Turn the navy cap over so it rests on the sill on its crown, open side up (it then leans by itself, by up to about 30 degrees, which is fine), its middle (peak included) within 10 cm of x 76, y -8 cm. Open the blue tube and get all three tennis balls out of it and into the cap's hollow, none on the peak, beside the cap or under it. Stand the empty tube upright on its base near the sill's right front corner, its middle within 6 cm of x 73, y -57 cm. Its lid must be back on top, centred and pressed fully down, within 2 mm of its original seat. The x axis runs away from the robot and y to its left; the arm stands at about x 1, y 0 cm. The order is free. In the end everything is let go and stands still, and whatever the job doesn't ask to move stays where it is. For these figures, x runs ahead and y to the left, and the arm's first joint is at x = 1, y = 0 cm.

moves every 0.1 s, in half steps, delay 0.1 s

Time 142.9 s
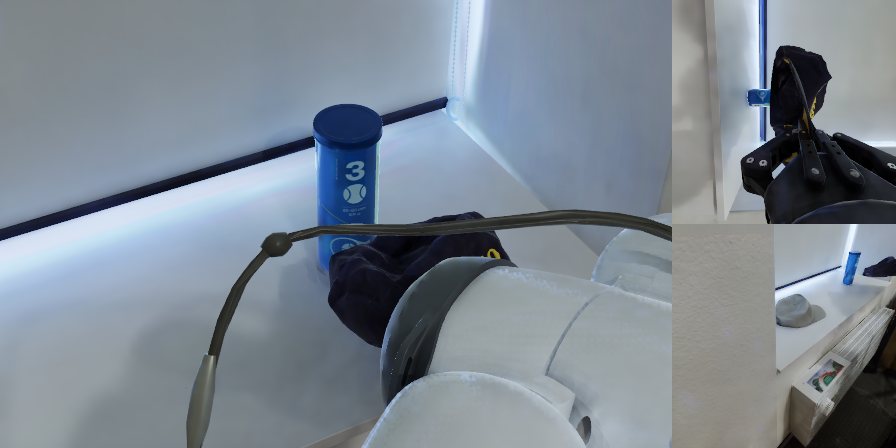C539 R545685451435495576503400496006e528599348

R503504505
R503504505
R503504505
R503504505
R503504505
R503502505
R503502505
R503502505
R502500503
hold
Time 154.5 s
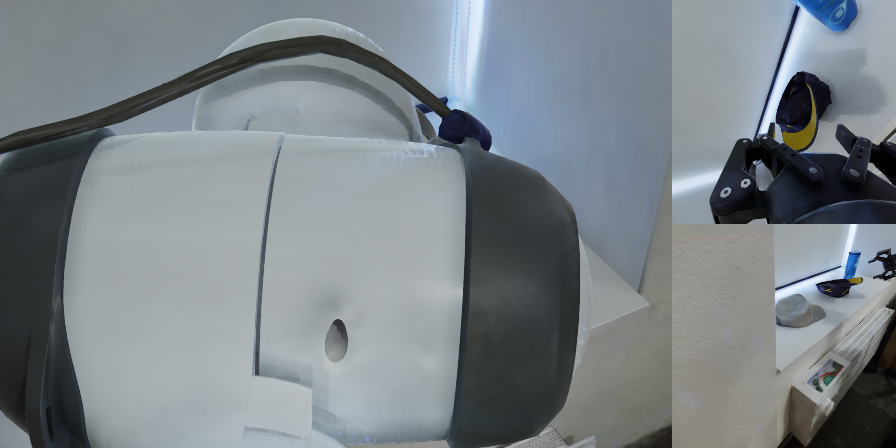C539 R476682449449551570554582480088e491563329

R552462588528480454500
R550468593528480454500
R549478599527480455500
R549488606526480454500
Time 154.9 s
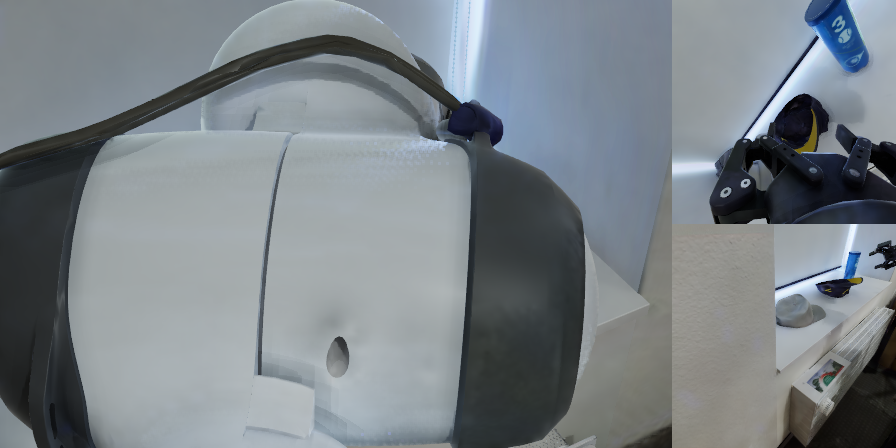C539 R482674458451550572569572497088e492564330

R547496612526480454500
R548502616526480454500
R547506619526482454500
R537512595519488465500
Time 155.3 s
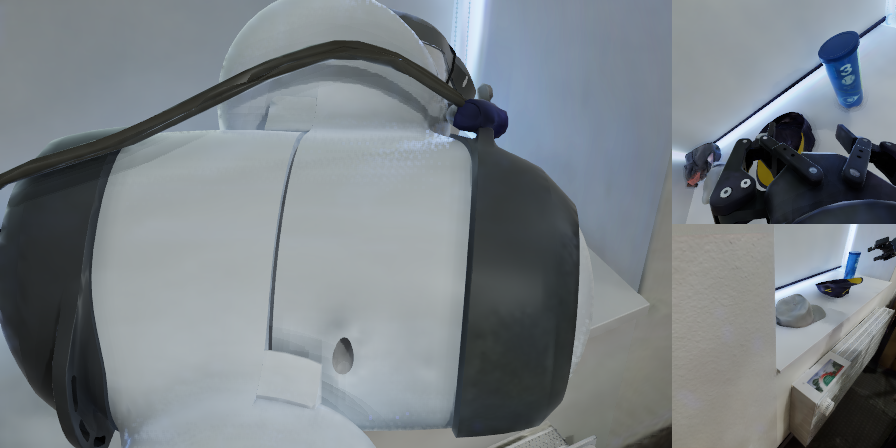C539 R488669470453550573582555515088e493567334

R536514597520488467500
R537512602520486464500
R533512588516490469500
R535512596518490468500
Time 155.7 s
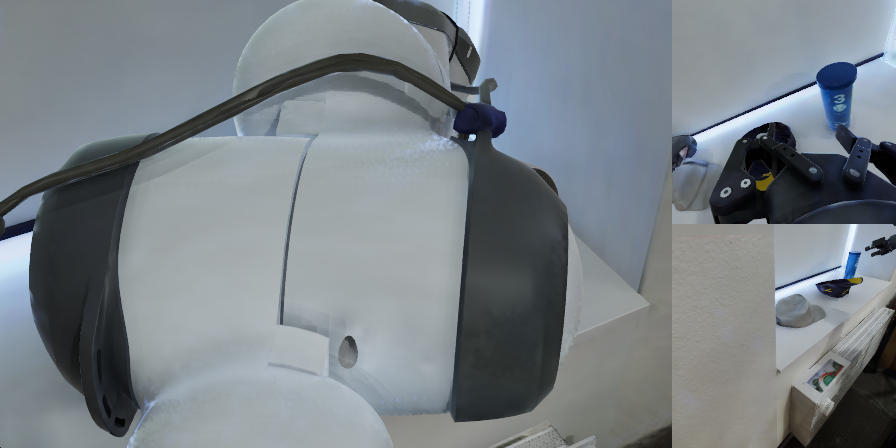C539 R493667481455549574588537529088e494573341

R536512597520488467500
R533514588517490471500
R532514586515492472500
R529516581515492474500
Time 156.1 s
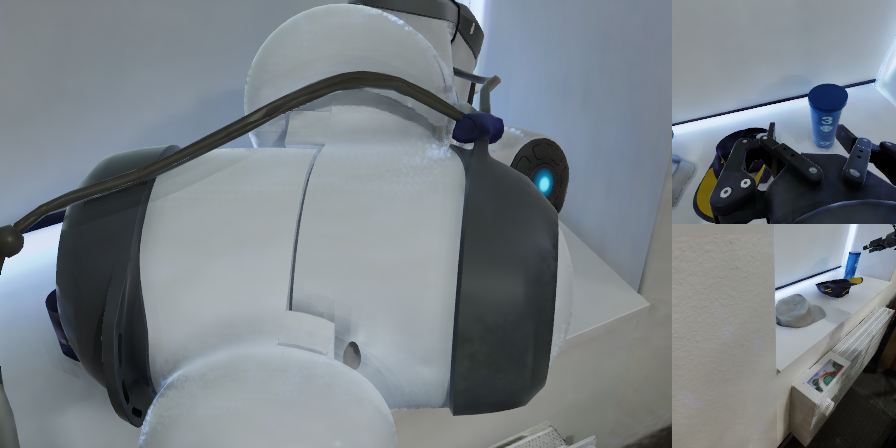C539 R497666489456548576590524537088e494577346

R525514576513492476500
R522514571511494479500
R518516560508496483500
R516516553508496486500
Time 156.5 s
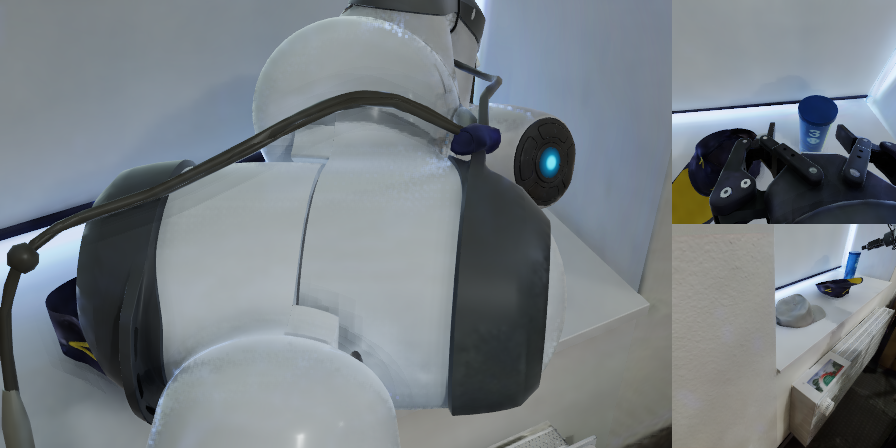C539 R500666496457548576589512543088e495582350

R513516548506498487500
R514516545507498489500
R513514544507498489500
R512516542507498489500
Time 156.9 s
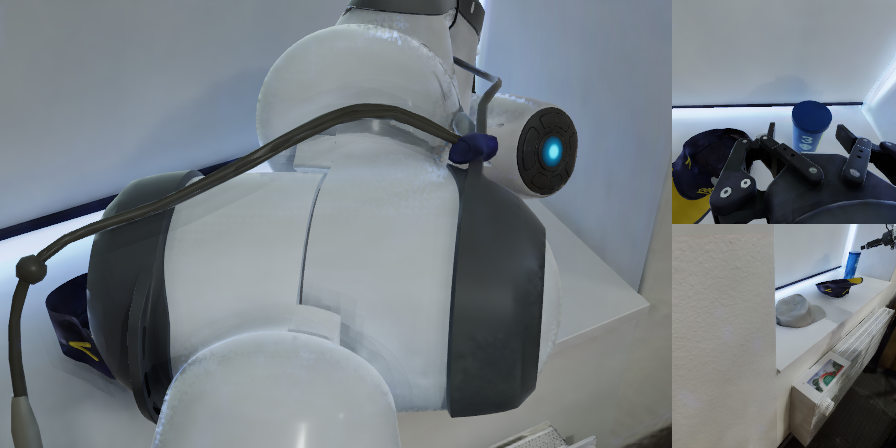C539 R501666500457547577589506546088e495585352

R511516540505498490500
R508516533505500492500
R506516529
R505516523
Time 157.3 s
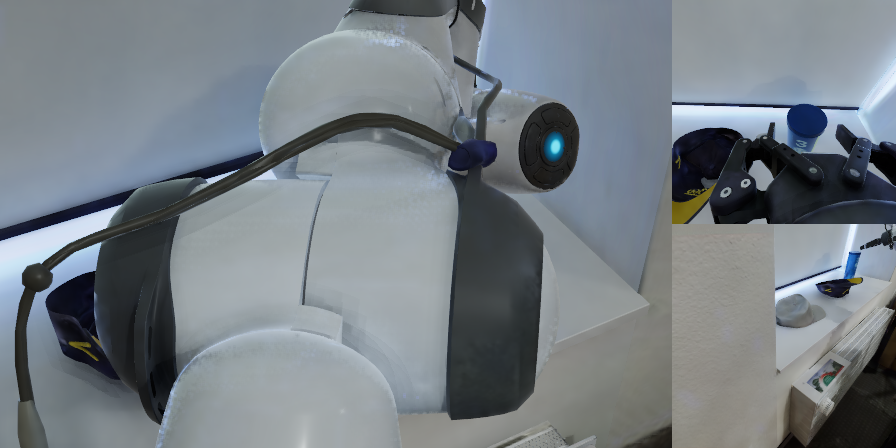C539 R502666503458547578588502547088e495587353

R505516523
R504516521
R504516521
R504514518
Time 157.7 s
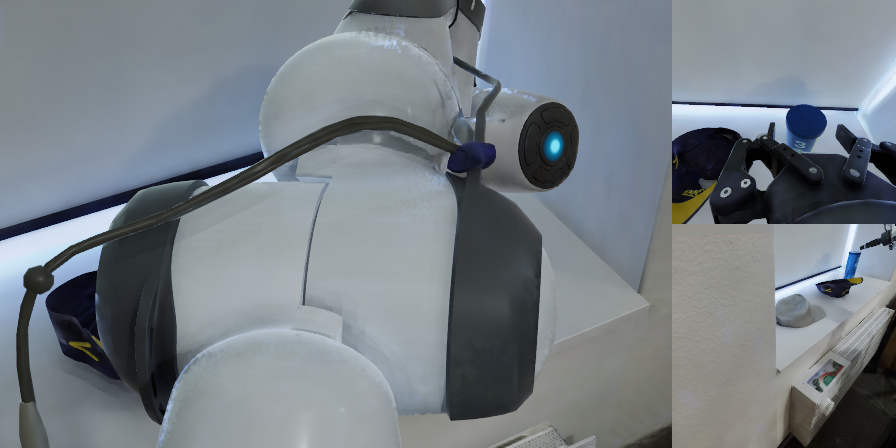C539 R502666504458547578588501547088e495588354

R504512514
R504506510
R503500505
R501494502
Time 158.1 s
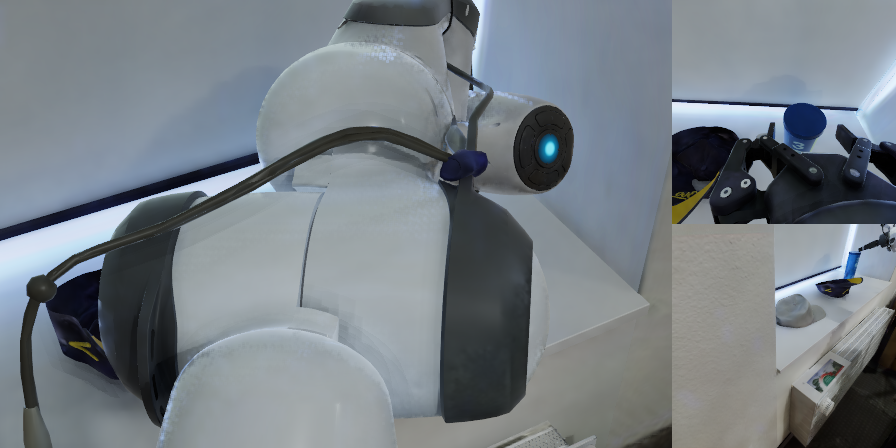C539 R502668506458547578588500547088e495591355

R502494499
R501494497
R500498496
R500498496
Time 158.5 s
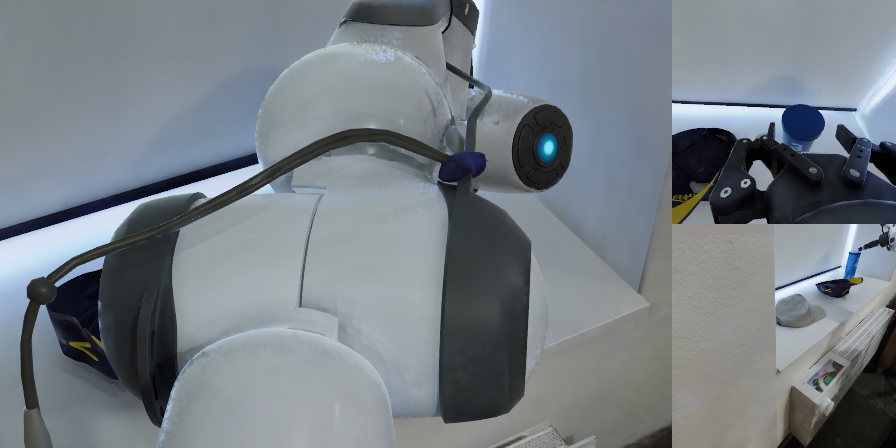C539 R503668506459547578588499547088e495591356

R499498494
R499498494
R499498494
R499498494
R499506514
R500512535
R494526544
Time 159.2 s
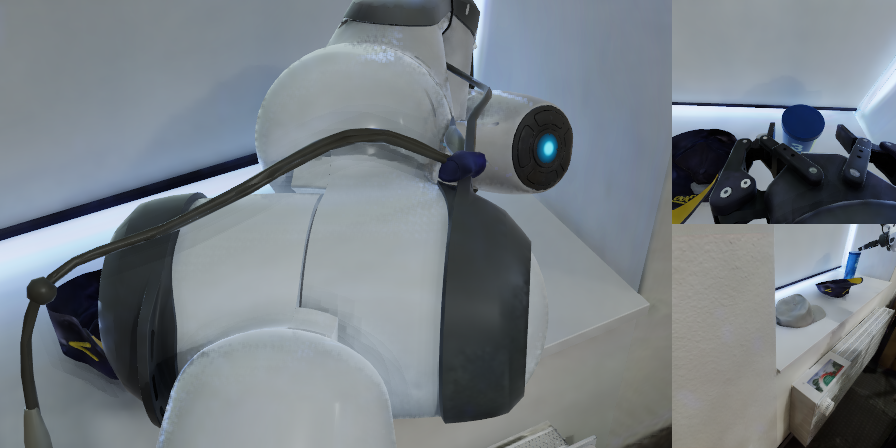C539 R503668506459546579589501546088e495592356

R492540547
R488550542
R495542534
R495528534
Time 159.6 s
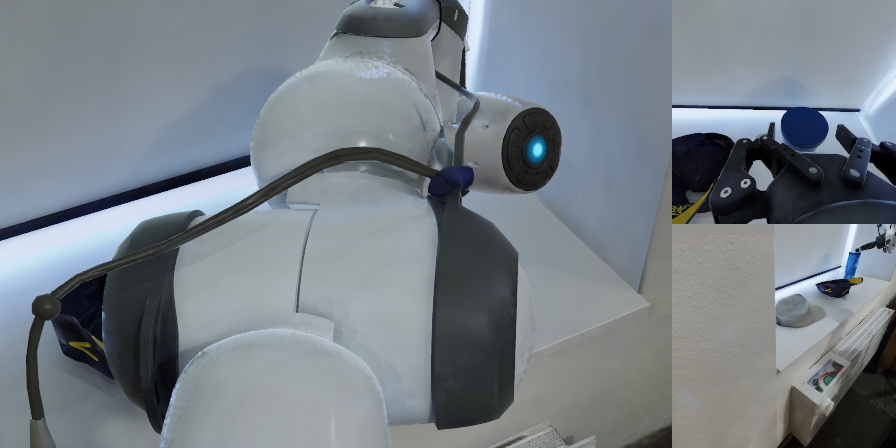C539 R501671510459546579589502546088e494596358

R497514533
R495508534
R496508528
R496512528
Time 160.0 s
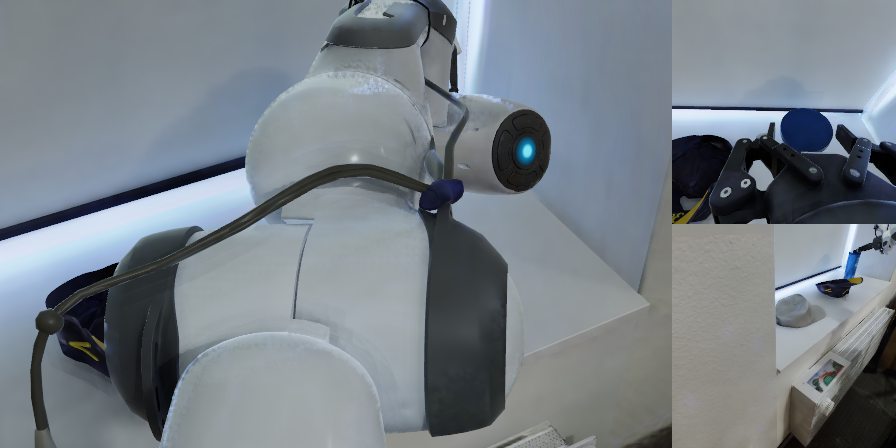C539 R499672514459546579589502546088e493600360

R495514526
R495514526
R496514524
R500514519
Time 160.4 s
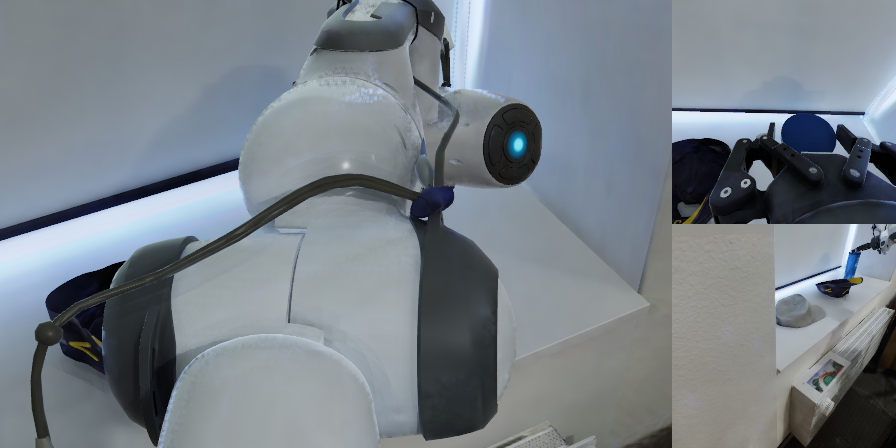C539 R498673515459546579589502546088e493602361

R505512516
R506512513
R507512512
R506512510
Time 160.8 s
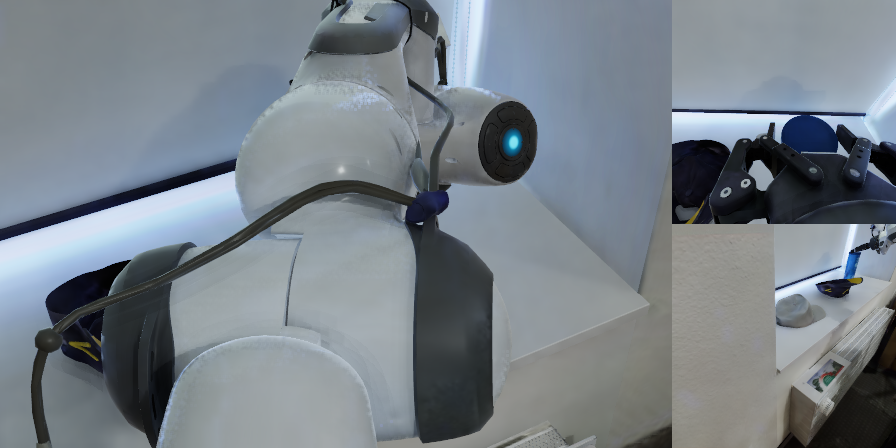C539 R497673516459546579589501546088e492604362

R505510509
R504508507
R503504505
hold
